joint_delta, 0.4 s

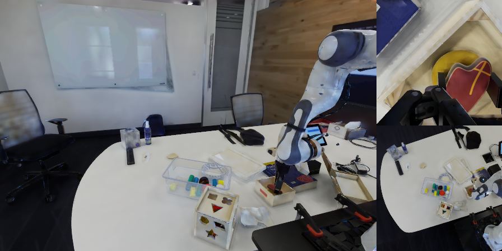R joints -12 45 1 -134 -14 180 -46, 451 -56 47, 0 1 -100, -74 68 0, 50. Camera -152 611 664, 90 -28 -35, -29 -96 2

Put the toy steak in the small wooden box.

R506502495503500502503461
